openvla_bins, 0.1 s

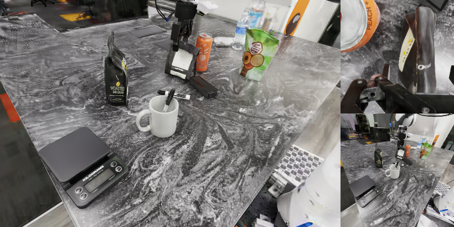R 40 -264 784, -11 82 56, -44 46 -77, 86. Camera 419, 6 -76 -65

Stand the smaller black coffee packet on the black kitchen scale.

128 128 128 128 128 128 129
